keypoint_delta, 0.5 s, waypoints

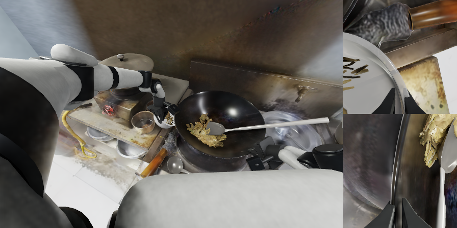R 322 512 257, -26 83 50, -38 -56 73, 6. L -68 498 419, -1 94 -34, -65 -27 -72, 7. Base. Camera 678, -2 73 68, 100 3 0

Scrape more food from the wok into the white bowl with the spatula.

R504499498498497505503503497 L500500499504501506495498497
